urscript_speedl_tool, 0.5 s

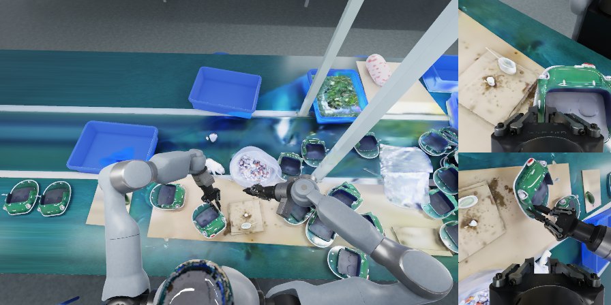R 87 998 338, -62 74 26, -71 -67 22, 20. L -37 1142 291, 33 80 -51, -80 -5 -59, 14. Camera 1233, 1 88 47, 100 -1 0

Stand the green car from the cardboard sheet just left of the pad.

speedl(in_tool([0.000, 0.000, 0.000, 0.00, 0.00, 0.00]), a=5) # right
rq_move(205) # right
speedl(in_tool([-0.056, 0.016, 0.003, -0.34, -0.41, 0.69]), a=5) # left
rq_move(255) # left
